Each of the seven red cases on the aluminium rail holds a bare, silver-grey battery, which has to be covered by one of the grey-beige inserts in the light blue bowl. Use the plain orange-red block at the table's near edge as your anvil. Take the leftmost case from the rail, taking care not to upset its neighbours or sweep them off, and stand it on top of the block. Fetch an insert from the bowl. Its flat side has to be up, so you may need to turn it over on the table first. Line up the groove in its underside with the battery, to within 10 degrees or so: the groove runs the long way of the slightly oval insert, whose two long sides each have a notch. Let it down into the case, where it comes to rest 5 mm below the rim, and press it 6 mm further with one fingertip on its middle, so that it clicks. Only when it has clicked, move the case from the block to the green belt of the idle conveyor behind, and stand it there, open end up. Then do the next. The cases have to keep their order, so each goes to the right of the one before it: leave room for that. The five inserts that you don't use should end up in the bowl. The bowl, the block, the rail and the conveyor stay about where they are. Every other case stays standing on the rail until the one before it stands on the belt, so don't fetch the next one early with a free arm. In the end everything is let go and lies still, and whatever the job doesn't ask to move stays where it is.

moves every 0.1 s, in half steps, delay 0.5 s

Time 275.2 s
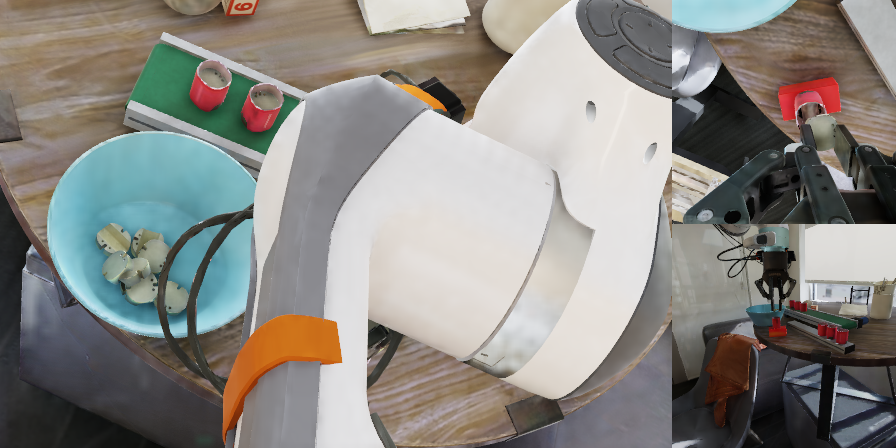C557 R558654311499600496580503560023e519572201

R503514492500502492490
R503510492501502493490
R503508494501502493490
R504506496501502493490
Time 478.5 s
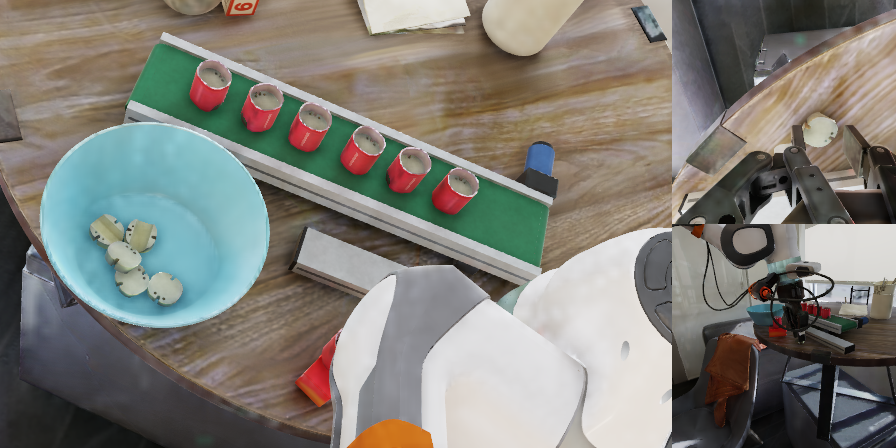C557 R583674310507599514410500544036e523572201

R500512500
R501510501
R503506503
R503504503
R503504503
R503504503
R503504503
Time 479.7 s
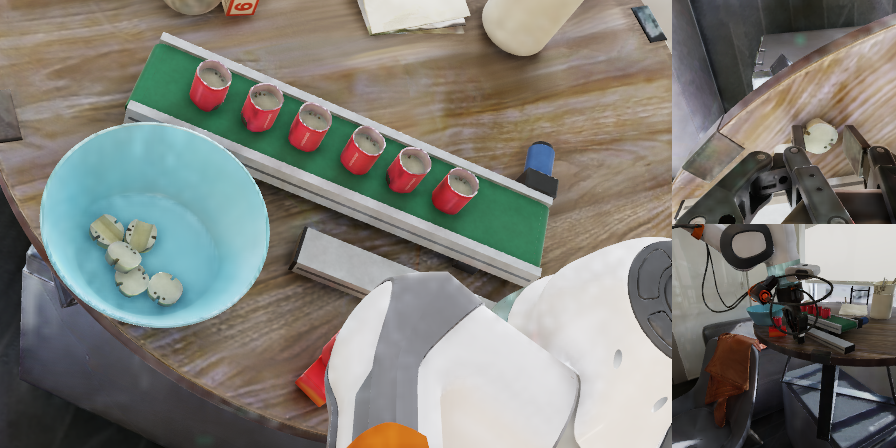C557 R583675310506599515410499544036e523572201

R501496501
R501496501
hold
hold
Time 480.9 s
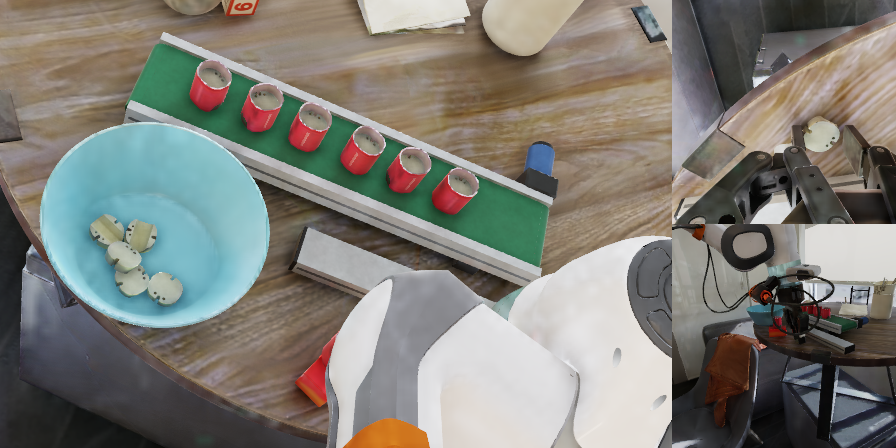C557 R583675310507599515410499544036e523572202

R499502496499500501476
hold
hold
hold
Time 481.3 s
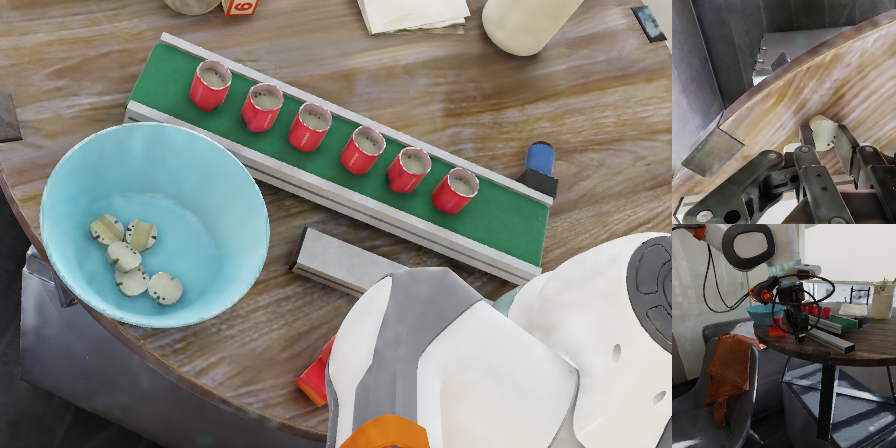C557 R583675311507599515410500543024e523573202

hold
hold
hold
hold
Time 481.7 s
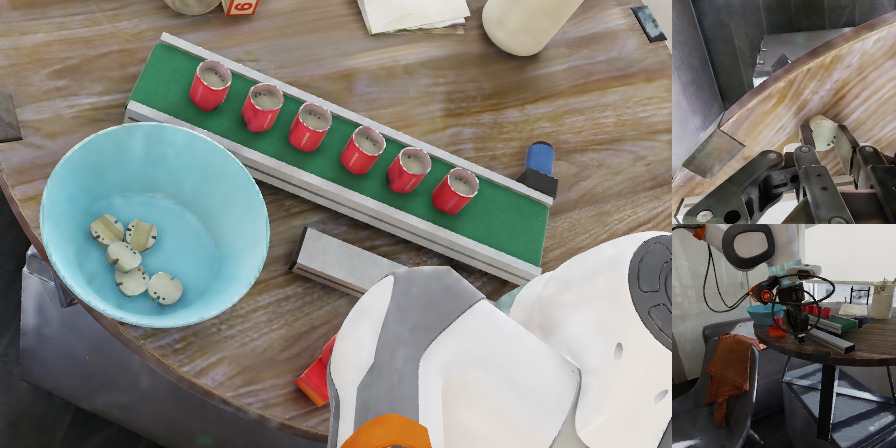C557 R583675310506599514410500544024e523573202

hold
R499494499
R499486499
R497470497
R497454497
R492440500500508500490
R483432500500514503490
R467426499497526506490
R455424500493534507490
R439424502492540509490
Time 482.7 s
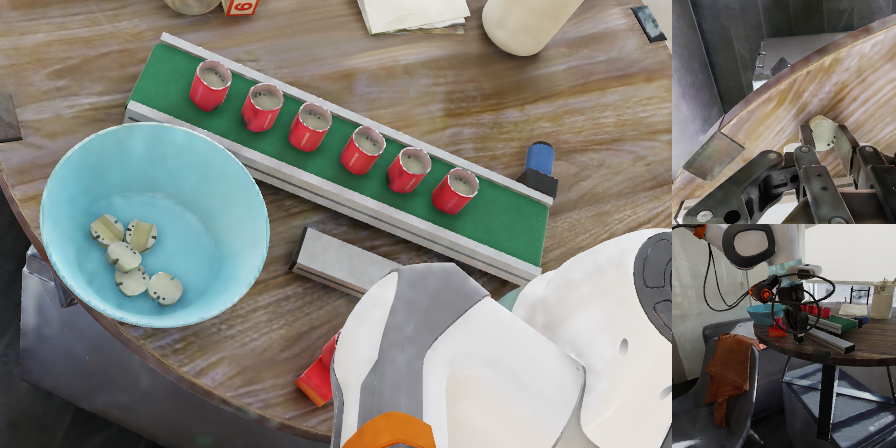C557 R583674310505599513410499543024e523572201

R432428503490544507490
R432438503490542504490
R438448503489540503490
R451458502490534501490
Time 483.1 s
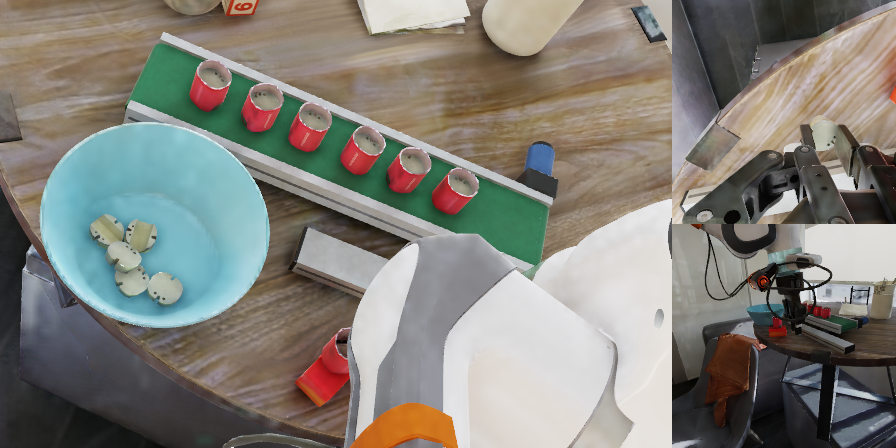C557 R579666310501599511414495551024e522572200

R460466500492532500490
R469474500493528499490
R473480502494524497490
R482484502497518497490
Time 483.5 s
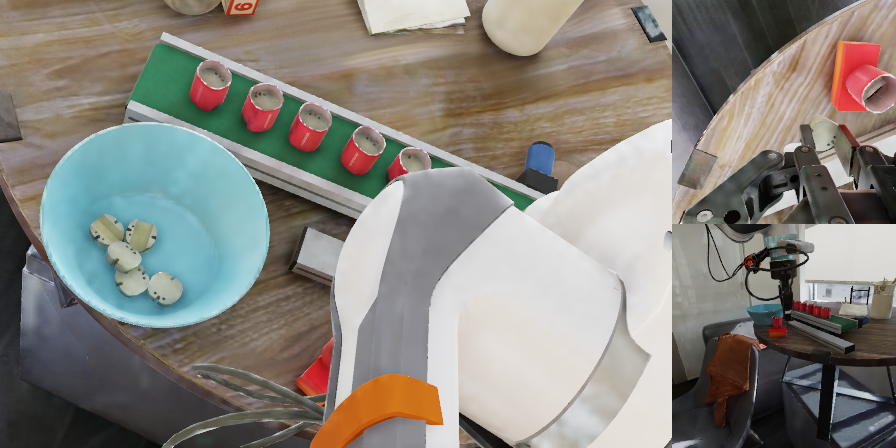C557 R567658311496600505426493567024e521571199

R486488503499514496490
R487492501499512496490
R489492503499510496490
R492498503499508496490
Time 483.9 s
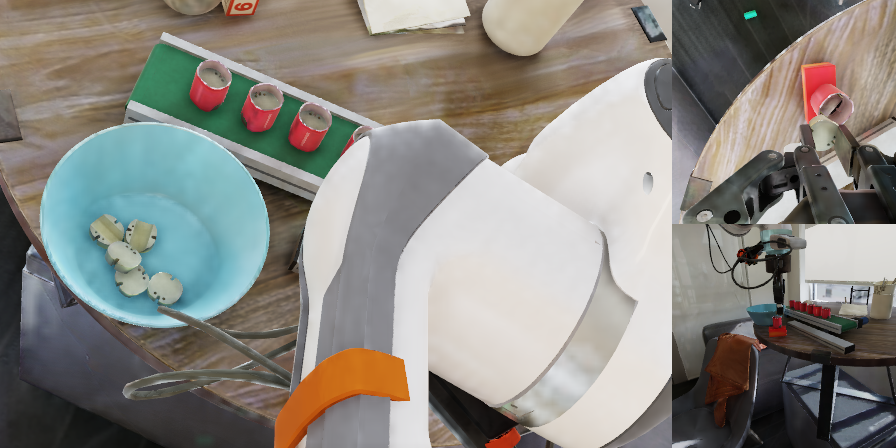C557 R561655311493600501434495575024e520571199

R494502503500508494490
R499506501501506496490
R499508501501506496490
R501506501501506496490
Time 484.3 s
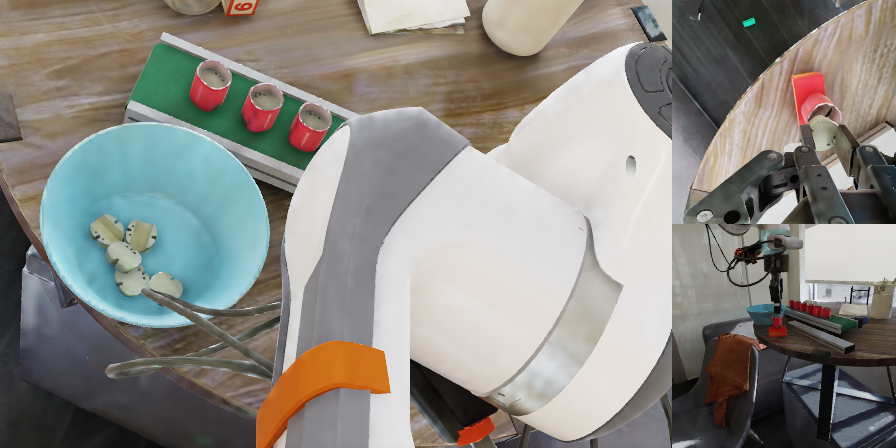C557 R558655311493600500437495578024e520571199

R500504503501506496490
R500502503503506494490
R500500503503506494490
R500498503503506494490
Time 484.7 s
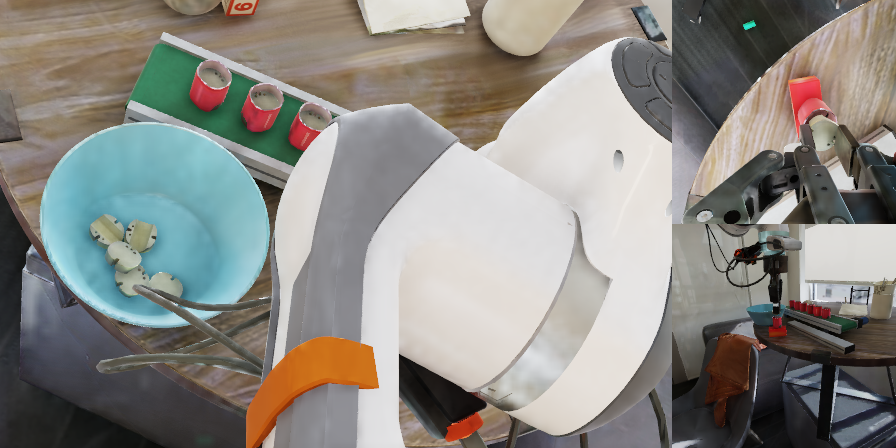C557 R557656311493600499438496578024e520572200

R501498504503506494490
R503498503503504494490
R506498500
R506498497
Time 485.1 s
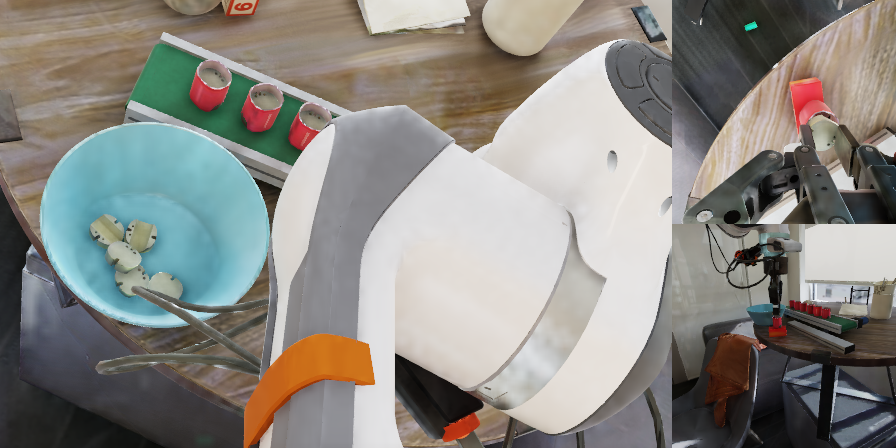C557 R557657311493600499438496578024e520572200

R504498496
R503496494
R500496494
R500498497
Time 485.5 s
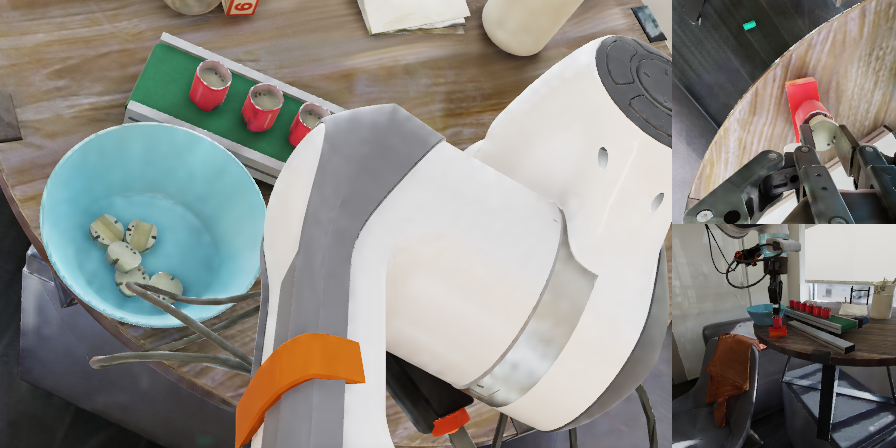C557 R557657312494600500439497580024e520572200

hold
hold
hold
hold
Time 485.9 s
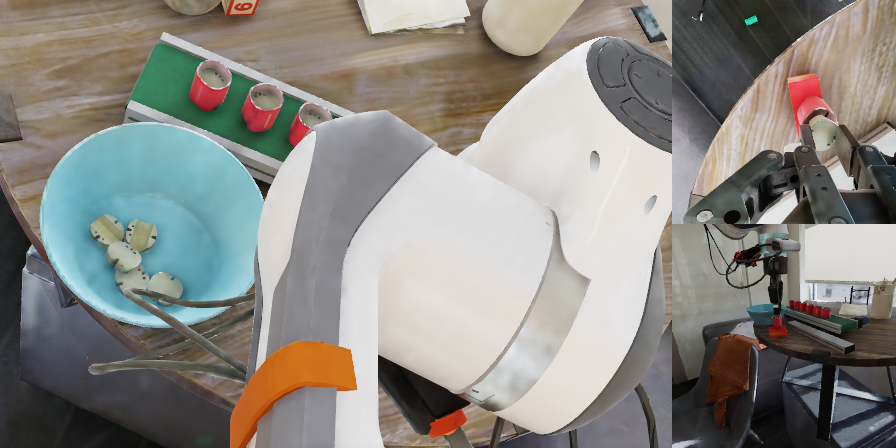C557 R557657312495600500440497580024e520571199

R499506501500504500490
R497512503500506500490
R497512503500506500490
R497508503
R497504503
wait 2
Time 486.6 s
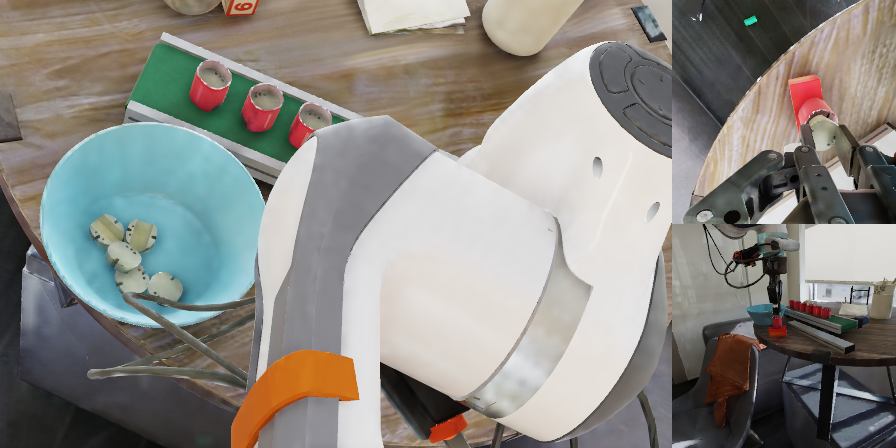C557 R557657312495600500440497580024e520571199

hold
R501504504
R501506504
R501506504
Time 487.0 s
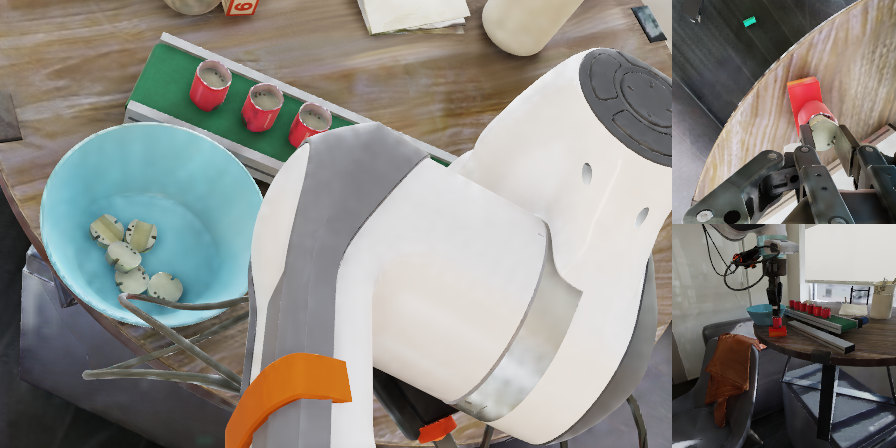C557 R557658312495600501441497581024e520571199

R503506503
R501506504
R501504504
R501504504
R501504504
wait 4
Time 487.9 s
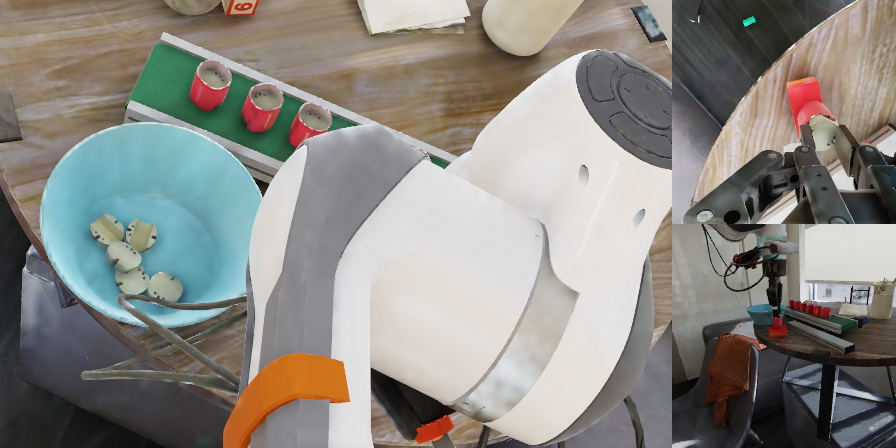C557 R557659312495600501442497581024e520571199

hold
hold
hold
hold
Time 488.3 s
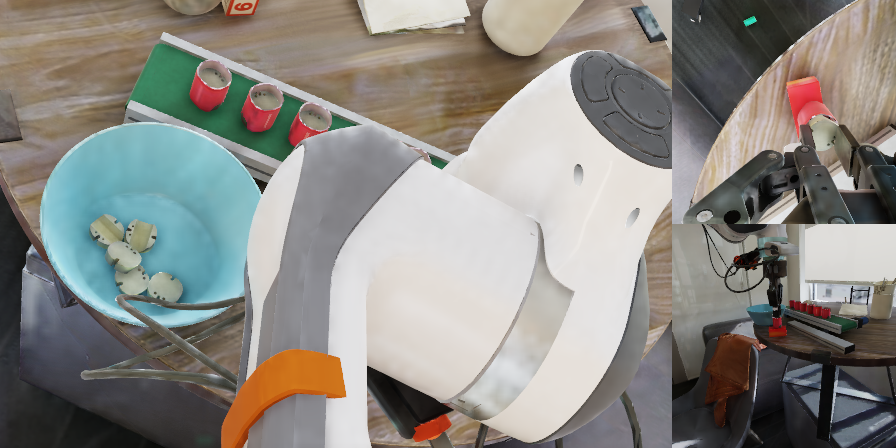C557 R557659312495600500442497581024e520571199

hold
hold
R501500501
R503502503
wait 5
R499504499
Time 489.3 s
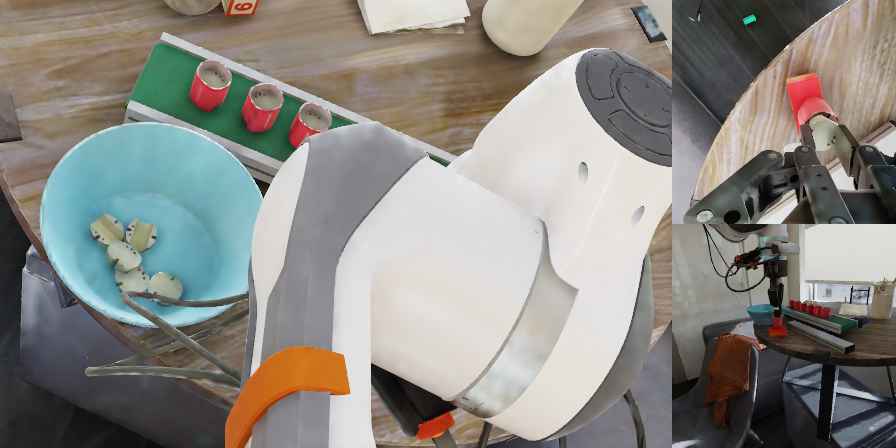C557 R558659312496600501442497582024e520572200

R500506497
R500506497
R500506497
R500504497
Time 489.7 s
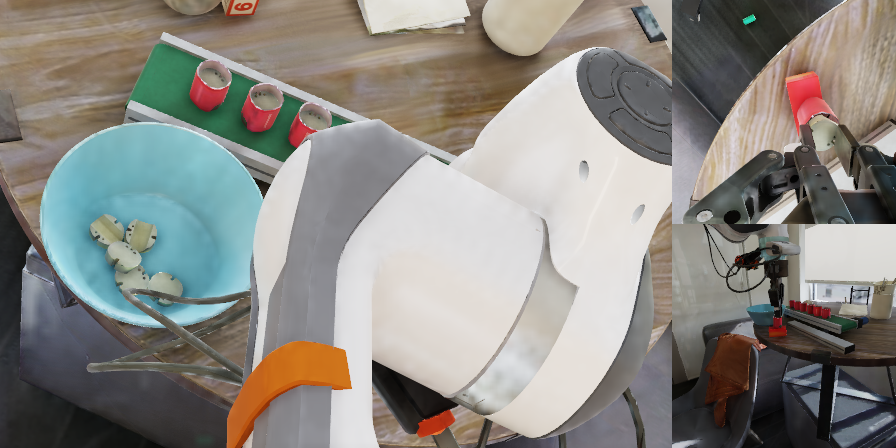C557 R558659313495600501442497582024e520572200

hold
hold
hold
hold
hold
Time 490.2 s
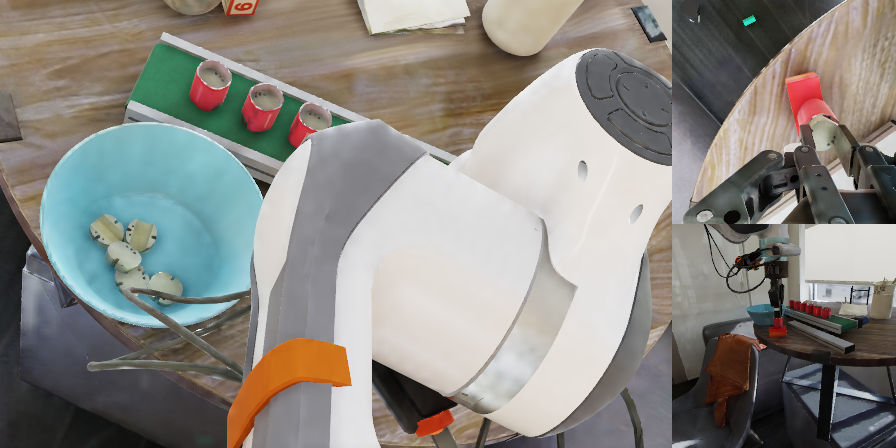C557 R558660313495600500442497582024e520572200

hold
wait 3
R499502499501500501517
R499500499501500501517
R500500500501500501517
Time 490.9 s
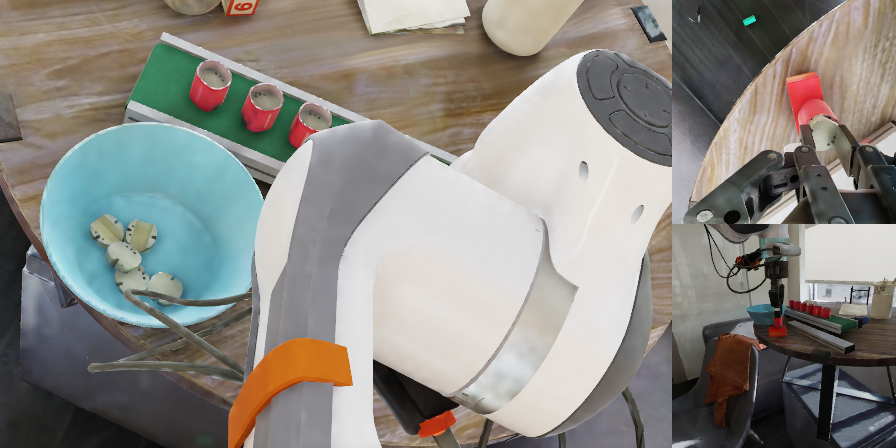C557 R558660313495600500442497581024e520572200

R500500500500500500516
R500500500500500500508
hold
hold
hold
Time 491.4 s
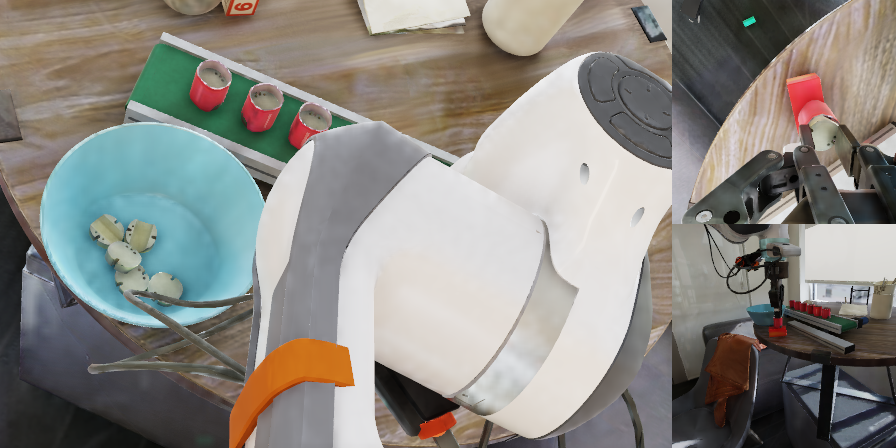C557 R558660312495600500442497581033e520572200

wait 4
R500492500
R500484500
R499474501
R497466503500502500500
R492468509500506497500
R484474510497508494500
R484482507496508496500
R483488509494508494500
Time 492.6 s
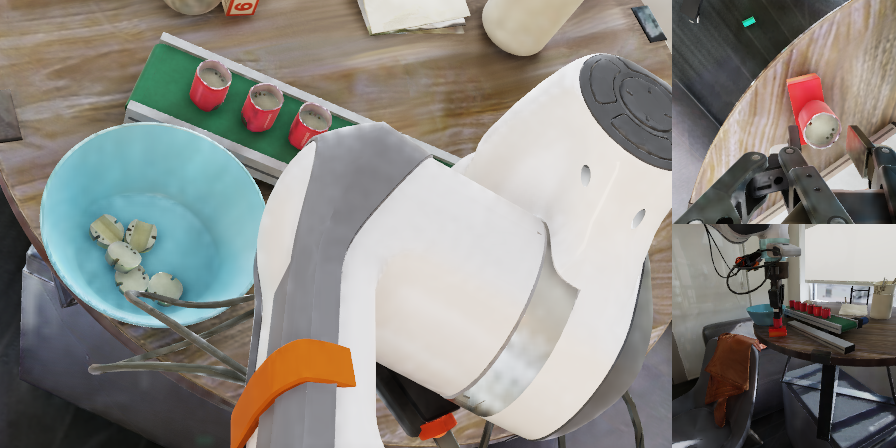C557 R558660313495600501442496581041e520572200

R486492509493510493500
R492492506494510492500
R494496509494510492500
R497498508493508490500
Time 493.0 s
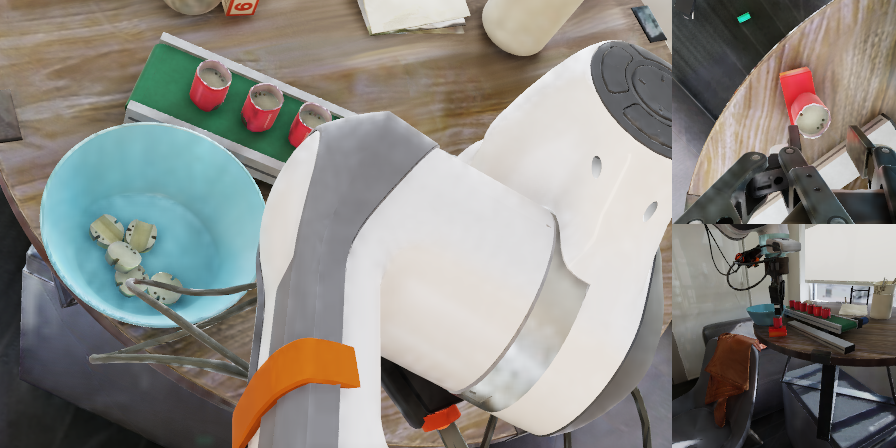C557 R557657315495600503443495582041e520572200

R501500510493508490500
R503502511493506490500
R504502510493506490500
R507500507494504492500
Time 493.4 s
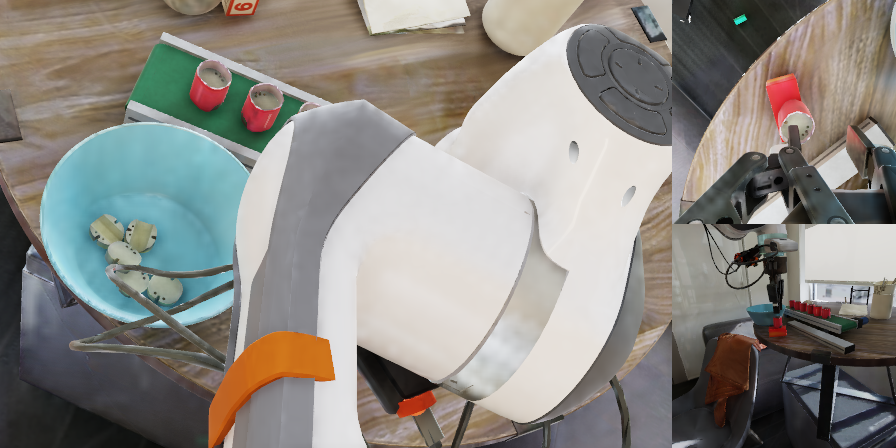C557 R554657316495600503445495583041e519572200

R509498506494504492500
R509496506496504490500
R509496506496504490500
R509496506496504490500
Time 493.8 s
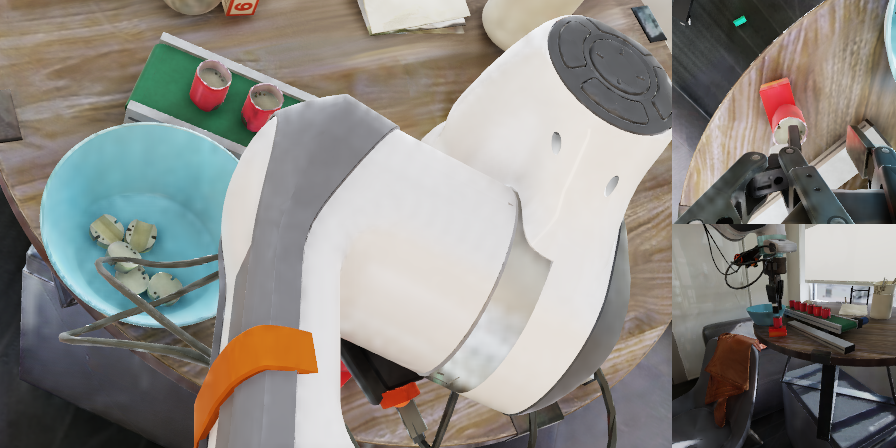C557 R553657316495600502446495584041e519572201

R504496504496504493500
R503498503496502496500
hold
R501500496
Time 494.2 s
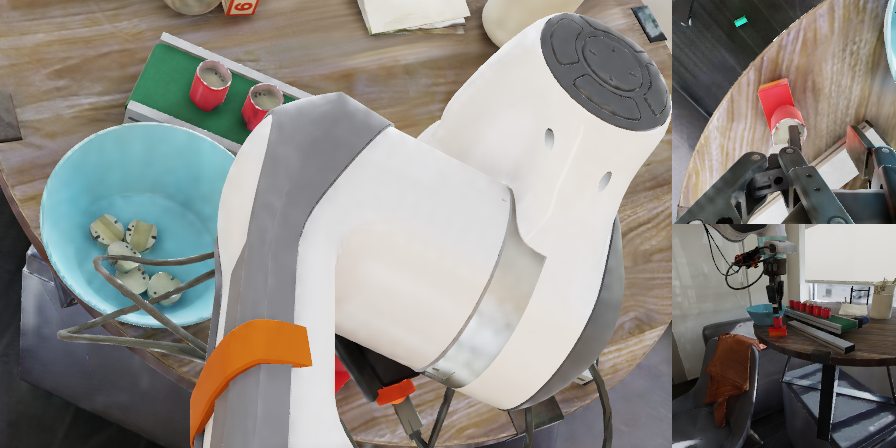C557 R553657317497600502447496584041e519572201

R501498496
R501498496
hold
hold
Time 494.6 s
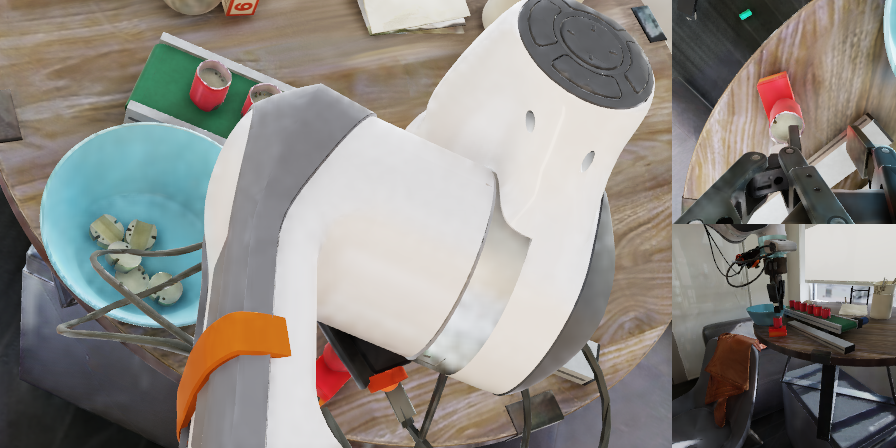C557 R554657318500600501448499585041e518572202

hold
hold
R500506497
R500512497
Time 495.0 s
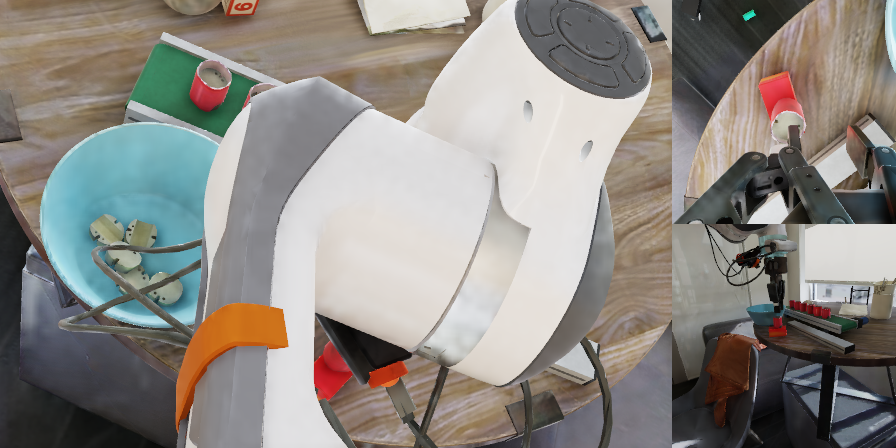C557 R554657317500600500448500585041e518572203

R500518497
R500524497
R500522497
R500518500
R501512501
R501510501
R501508501
R501508501
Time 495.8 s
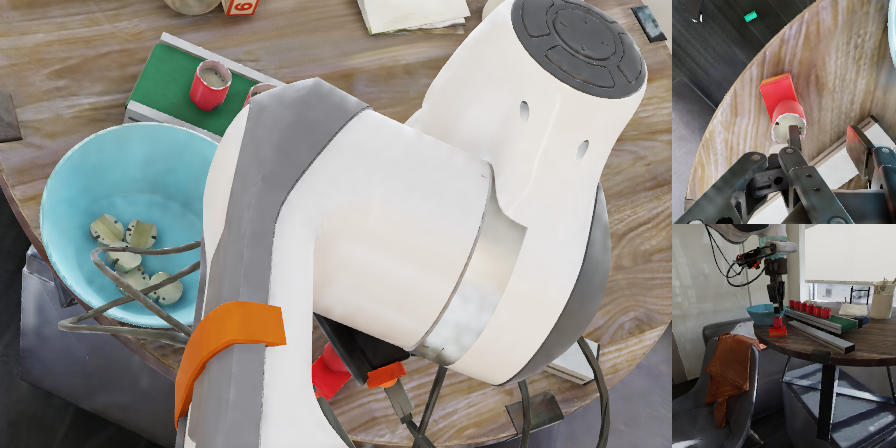C557 R554658317500600499448501585041e518573203

R500508503
R499506501
hold
hold
R496496499
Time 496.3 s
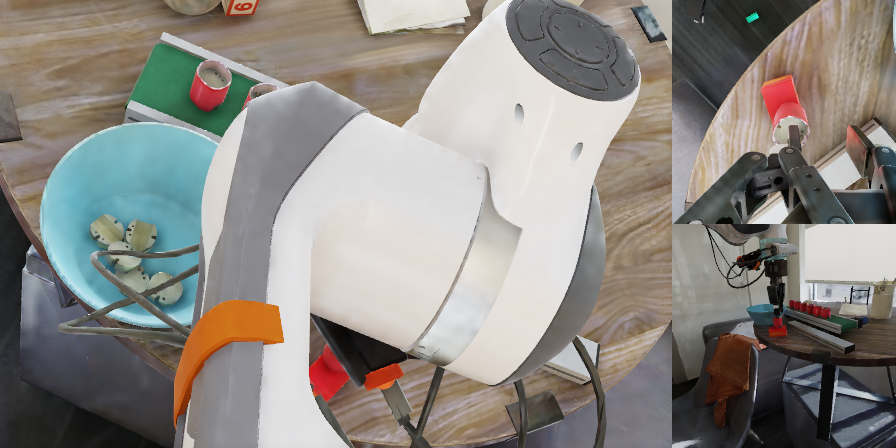C557 R554659317500600499448501585041e518573204

R497496497
R497496497
R497496497
R496498499
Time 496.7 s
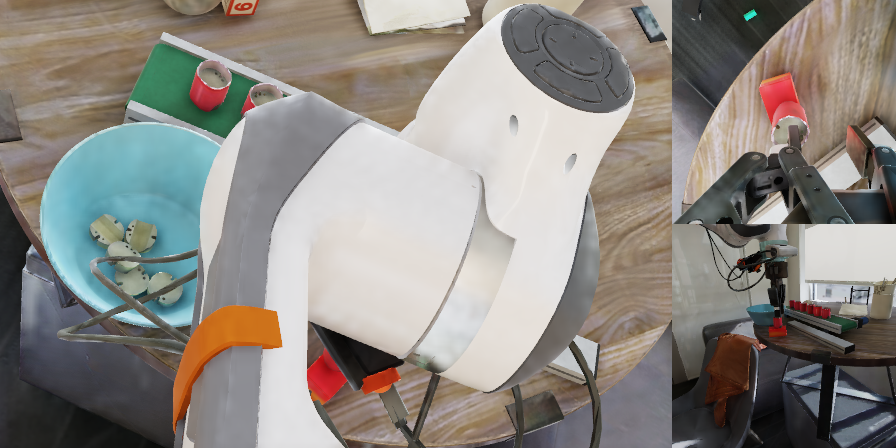C557 R554660317500600500448501585041e518573204

hold
hold
hold
hold
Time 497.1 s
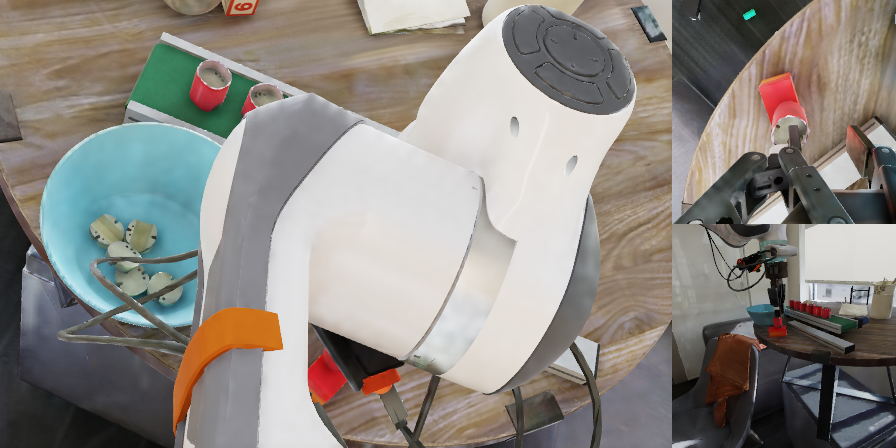C557 R554660317500600500448500585041e518573203

R499506501
R497512503
R497512503
R499514504
R499514504
R499514504
R500514506
